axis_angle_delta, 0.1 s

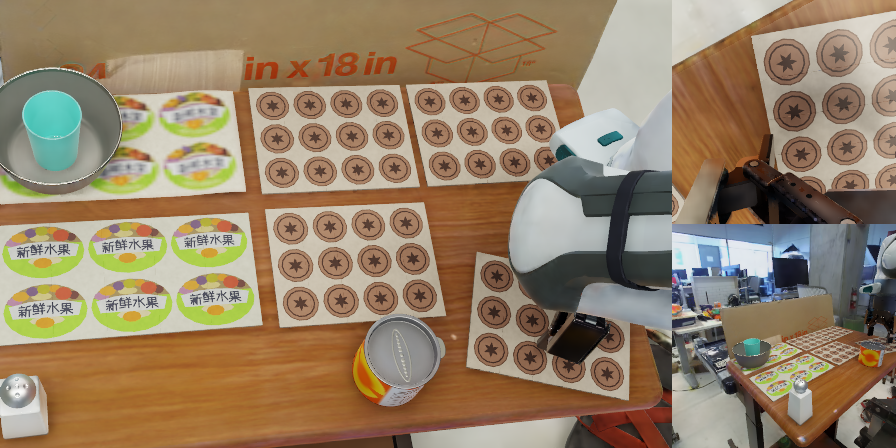R 487 -196 20, -3 1 -100, -94 35 3, 87. Camera 159 196 861, 43 -20 -88, -8 -98 19

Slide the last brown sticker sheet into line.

position: -1.0 -0.1 0.4; rotation: -0.20 -0.54 -0.82 3.6; gripper: 8.7
